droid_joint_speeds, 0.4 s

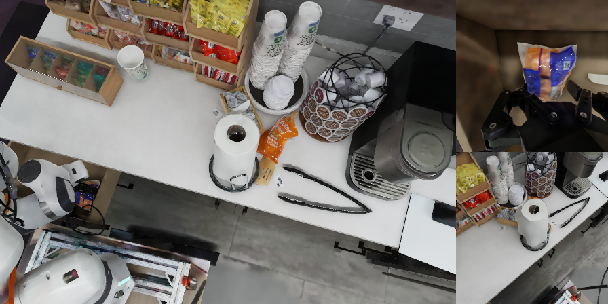R joints 44 47 1 -150 6 198 41, 243 240 32, 0 0 -100, 3 100 0, 80. Camera 199 -334 1177, 27 6 -96, 23 -97 0

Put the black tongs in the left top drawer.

[0.00, -0.60, -0.03, -0.31, 0.00, -0.29, -0.03, 0.00]
